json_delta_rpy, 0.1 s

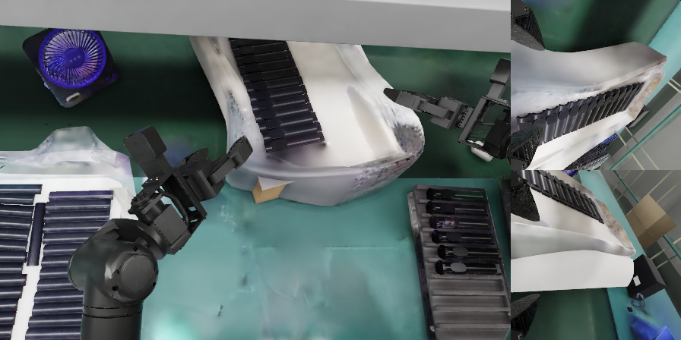R 600 -216 125, 64 63 -43, 34 -74 -58, 92. L 459 156 136, 77 -43 -47, -2 -75 66, 92. Camera 143 203 822, 35 -14 -93, -4 -99 13

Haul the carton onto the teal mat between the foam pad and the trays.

{"right": {"position": {"x": 2.2, "y": 4.4, "z": -1.2}, "rotation": {"roll": 0.1, "pitch": 0.7, "yaw": 0.0}}, "left": {"position": {"x": 1.8, "y": -3.5, "z": -2.1}, "rotation": {"roll": -0.3, "pitch": 1.7, "yaw": 0.1}}}
